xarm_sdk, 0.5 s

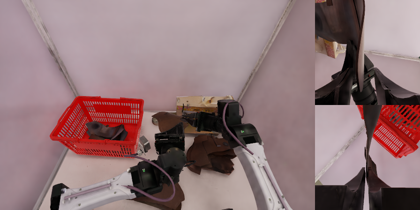R 344 -157 384, 67 52 -53, -70 20 -69, 2. L 265 -109 416, 99 -6 -9, 10 14 98, 30. Camera -68 -22 878, 71 -2 -71, -3 -100 0
right.set_servo_cartesian([344.2, -156.8, 383.8, -127.6, 30.0, -73.4])
right.set_gripper_position(18)
left.set_servo_cartesian([264.5, -108.9, 416.0, 95.5, 8.3, 87.1])
left.set_gripper_position(296)

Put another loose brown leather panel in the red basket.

right.set_servo_cartesian([344.6, -157.0, 384.3, -127.4, 29.8, -73.2])
right.set_gripper_position(0)
left.set_servo_cartesian([265.3, -109.5, 414.2, 95.4, 8.1, 87.1])
left.set_gripper_position(0)
